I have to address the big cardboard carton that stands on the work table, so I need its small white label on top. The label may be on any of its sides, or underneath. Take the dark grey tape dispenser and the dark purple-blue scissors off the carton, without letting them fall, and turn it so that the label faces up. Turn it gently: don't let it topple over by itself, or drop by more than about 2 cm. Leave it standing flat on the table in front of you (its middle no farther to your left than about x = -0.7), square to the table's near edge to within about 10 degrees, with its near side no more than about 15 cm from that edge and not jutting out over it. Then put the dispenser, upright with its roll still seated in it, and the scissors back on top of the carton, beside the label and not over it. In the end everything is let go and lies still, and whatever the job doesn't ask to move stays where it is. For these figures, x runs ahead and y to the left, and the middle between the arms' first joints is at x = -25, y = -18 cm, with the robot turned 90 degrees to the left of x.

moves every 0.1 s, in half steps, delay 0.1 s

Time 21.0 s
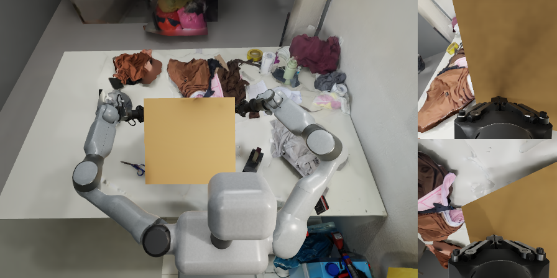C560 R527763446439571536472523407000e603678341 L423764448565559547519548414000e383709323

R435406495504484518500 L562406508508512490500
R435408495506486517500 L559406507506512490500
R434416491506486515500 L557414507506512490500
R435422487504486516500 L557420507506512490500
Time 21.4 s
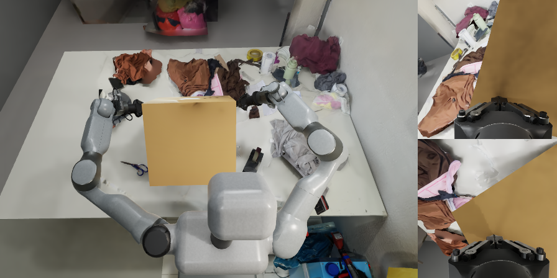C560 R527752449435567535474523406000e603677341 L423753449567557547519548414000e383706323

R438442472503486514500 L557442491504512493500
R441460459502488510500 L557458478505512495500
R442470448500488510500 L556470468505512495500
R446476447498488509500 L558476468503512495500
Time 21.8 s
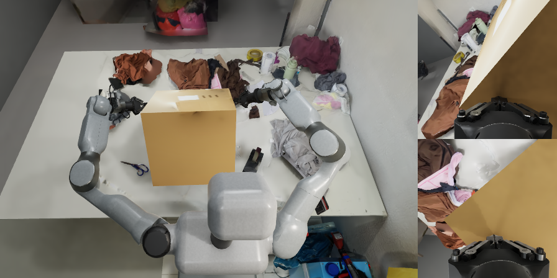C560 R526746447433565535474524406000e604676339 L423747447568556547520548415000e383704322

R450480444498488509500 L558480466501512496500
R452484444499490506500 L555482464501512496500
R453486441499490506500 L555486462501514498500
R453488441497488507500 L553488463501514498500
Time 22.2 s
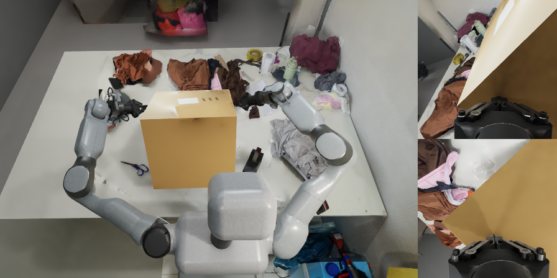C560 R526745442432565535474524406000e607674335 L423746442568556547520548415000e380705316

R455490441497488507500 L550490461501512498500
R457492440497490507500 L548492460499510496500
R459492440497490507500 L548494460499512496500
R460494442497488507500 L548494460500512498500
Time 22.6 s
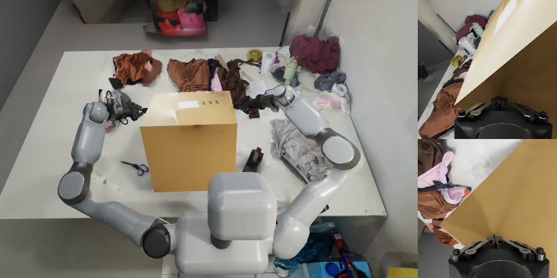C560 R527744437431564535475524406000e611672331 L423745436569555547519548415000e377705311

R459494440497488505500 L546496458500512500500
R461496441497490505500 L545496456500510498500
R463496441497490505500 L545498456500510498500
R464496443499490506500 L544498459500512498500
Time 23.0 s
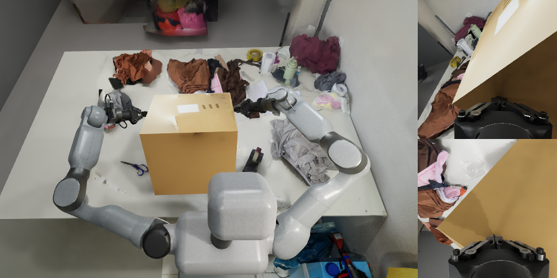C560 R527744431431563534475523406000e614671327 L423745430569555547519548415000e374706305

R464498443499492504500 L544500459500512498500
R465498440497492505500 L543500457500510498500
R465500440497490505500 L541502457500510498500
R466500444497490505500 L542502459500510498500
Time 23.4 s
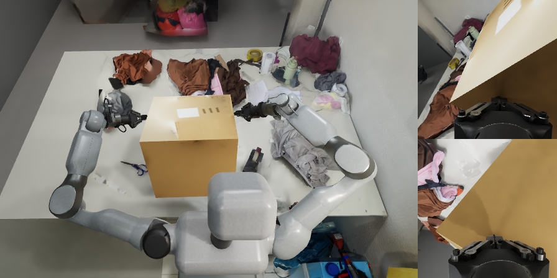C560 R527744425430563534475524406000e618671322 L424745425570554547519549415000e372708300

R468500444499490504500 L540502460498510499500
R470502443499492504500 L539504458498510499500
R470502441497492505500 L539504456500510500500
R470502441497490505500 L539504456500510500500
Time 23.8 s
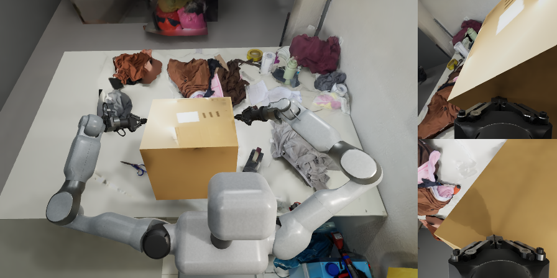C560 R527744420429562534475524406000e621671318 L424745419570554547519549415000e370710295

R470504443499490504500 L539506456500510498500
R472504443499492504500 L539506456498510499500
R473504445497492505500 L537508458498510499500
R473504447497492505500 L538508460500510498500
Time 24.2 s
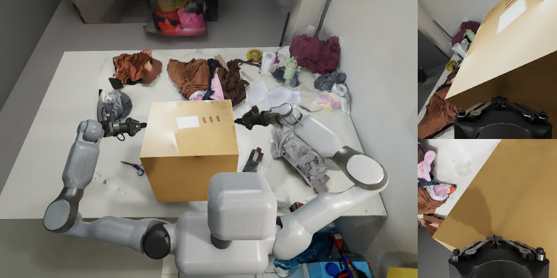C560 R527744414429561534476524406000e624672314 L424745414570554547519549415000e369713289

R473504455499492504500 L537506467500510500500
R473504457499492504500 L536506469498510500500
R473506455497492503500 L535508467498510499500
R475506455497492503500 L535508467498510499500
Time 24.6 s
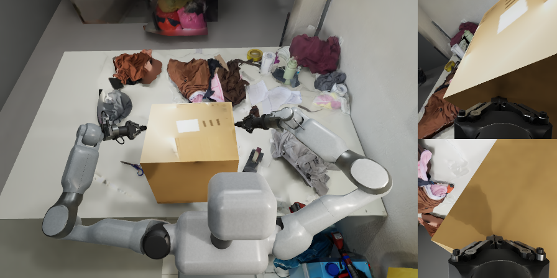C560 R527745410428561534476524406000e627673311 L424746410571553546519549415000e368715285

R475506457499492502500e512510491 L536508469498510500500
R476506458499494504500e512512491 L536508471498508500500
R474504461497494505500 L534506471498508499500
R477504462497492503500 L535506473498510499500
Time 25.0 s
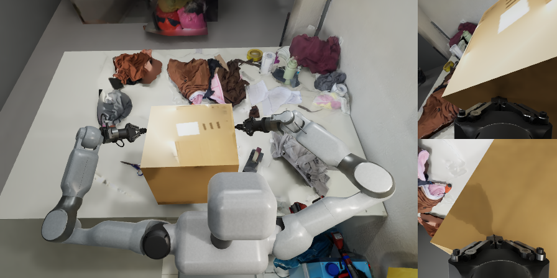C560 R527746407428560534476524406000e629674309 L424747407571553546519549415000e368716282

R477504464497492503500 L535506475498510500500
R476504467499494502500 L534506478500508500500
R476504467499494502500 L534506478500508498500
R476504467499494502500 L534506478498510499500
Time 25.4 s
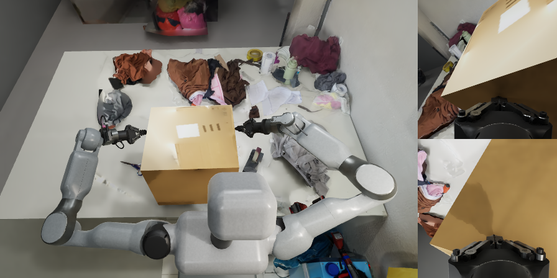C560 R527746405428560534476524406000e630675308 L424747405571553546519549415000e368718281

R478504466497492503500 L534506478498510499500
R478504466497492503500 L533506476498508499500
R478504466499494502500 L533506476498508499500
R478504468499494502500 L534506478500508500500
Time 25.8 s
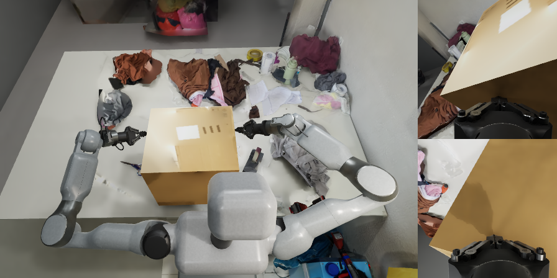C560 R528747403427560534476524406000e631675307 L424748403571553546519549415000e368719279

R478504466499494502500 L534506478500508500500
R478504466499494502500 L534506478498510499500
R480504468499494502500 L534506478498510499500
R479504470497492503500 L532506480498508499500
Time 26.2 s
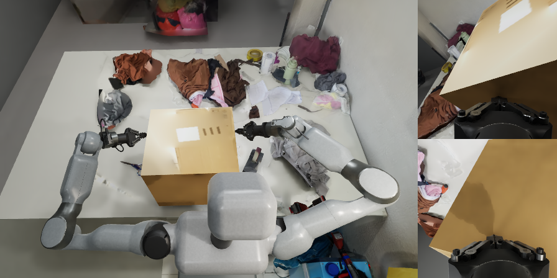C560 R528747402427560534476525406000e632676305 L424748401571553546518549415000e368719277

R479502472497492503500 L533504482498508499500
R480502476499494502500 L534504486500508500500
R478502478499494502500 L534502486500508500500
R478502478499494502500 L532502486498508499500
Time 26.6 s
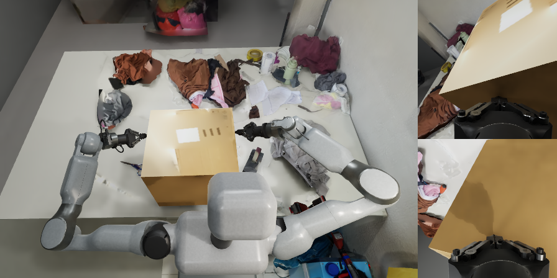C560 R528747401427560534476524406000e632676305 L424749400571553546519549415000e368720277

R478502478499494502500 L532502486498508499500
R478502478499494502500 L532502486498508499500
R478502478499494502500 L532502486498508499500
R478502478499494502500 L532502486500508498500
R478502478499494502500 L532502486500508498500
R478500478499494502500 L532502486498508500500
R478500478499494502500 L532502488498508500500
R478500478499494504500 L532502488500510498500
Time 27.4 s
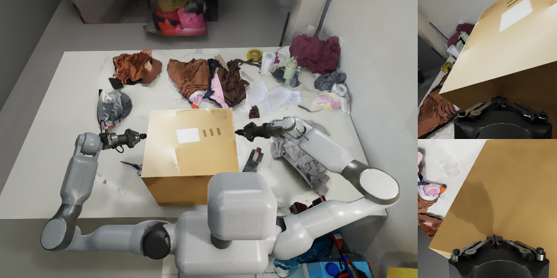C560 R528748401427560534476524406000e632676305 L424749400571553546519549415000e368720276

R478500478499494504500 L532502488500510498500
R488500491498496500500 L519500493500504500500
R498498500500500498500 L506500501500498500500
R515498501 L492500500
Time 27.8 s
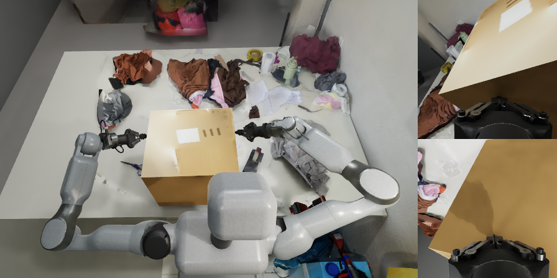C560 R528748401427560533477524406000e632676305 L424749400571553546519549415000e368720276

R529498499 L477498497
R521496501 L481496498
R509500504 L492498502
hold
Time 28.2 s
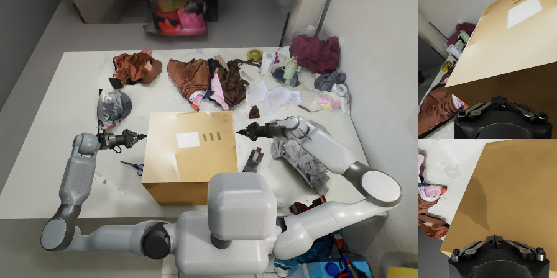C560 R531747400427560533477524406000e633677303 L422749400571553546518549415000e368720276

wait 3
R516508498498504500500 L490500500
R531512499496508501500 L477502499499500502500
R536526498488524501540 L462528497493502512540
R534538498482538502540 L454550498491504523540
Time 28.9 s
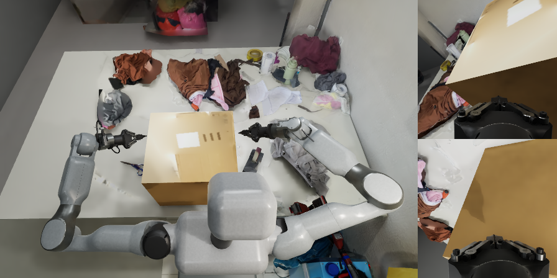C560 R535749401429561536471521407004e635679301 L419750400570555545517548414004e368720277

R526544490478542501540 L458564498488506527540
R524546490476544502540 L464572494487506530527
R525546492475542500540 L468574493487506530514
R529550491473542500537 L470576493487506530506
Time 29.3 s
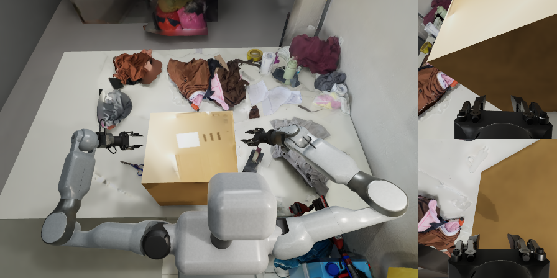C560 R541758401442567546443507418060e637681297 L410763399559571538504544410050e368717281

R535554492475542500521 L468576493489506531500
R541560490475542500509 L467576491489506531500
R548568487474544502500e489482505 L469578491487506530500
R552572486474544504500e487480507 L468578493487506530500
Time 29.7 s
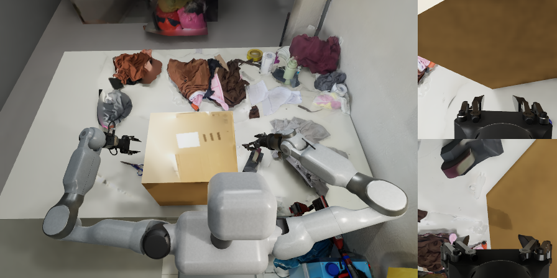C560 R549769401457576550419493441089e637681297 L403778398542586529491536407054e369715286

R551574482478544503500 L465578492487506530500
R544572479478546503500 L463578490487506530500
R528572471477546499500 L463576490487506532500
R520568473481546496500 L463574490487506532500
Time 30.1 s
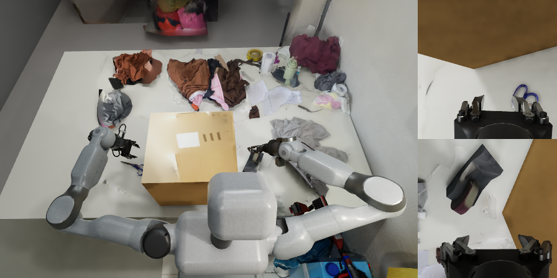C560 R559782399472582550405483475089e635678300 L395794396523595519480524405054e370713293

R505562468482544492500 L467570491488506529500
R498560467483544488500 L469568489488506529500
R489554470484542485500 L469568489487506532500
R486556468484542485500e429492599 L469570491487508532500
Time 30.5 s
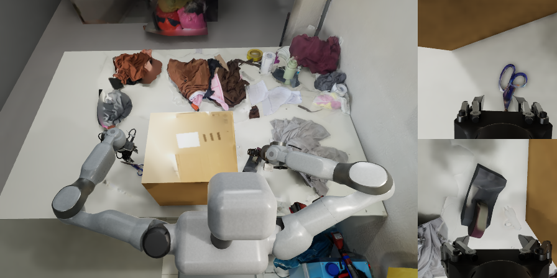C560 R562794395495589546402487513089e626674313 L388807395501599511472511405054e372711301

R486556475486538485500e429506599 L473570492489506525500
R485556481487536487500 L473570492491504521500
R492558494489526490500 L480558494495502514500
R497560503492516494500 L487548497497500507500
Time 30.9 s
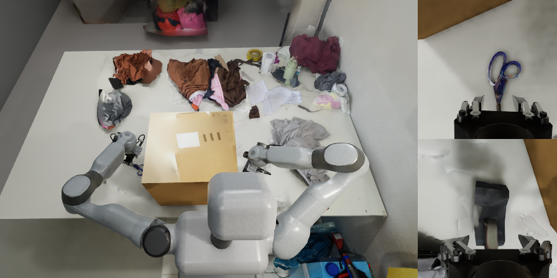C560 R561804391515592537409498542089e614674330 L383820394485599505467500406054e375711310

R505548503495510497500 L489532496
R503532503 L493522497
R500514502 L496510501
R500506500 L498504500
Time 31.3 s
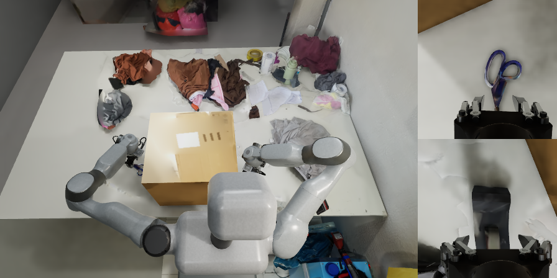C560 R561812392519592533412501547089e609679338 L382826394483598504467499405054e376712312

hold
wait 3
R505520503 L498512499500502500500
R512538505 L498522499500504500500
R516554508 L495530497
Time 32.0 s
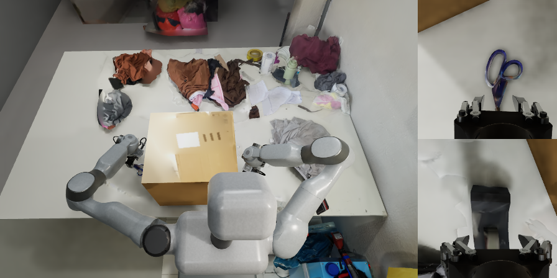C560 R562815393519592534412501547089e608680339 L381828394483598505467499406054e377713313

R513558513 L496530499
R511550512 L494526499
R510542508 L496520501
R508534508 L496516501
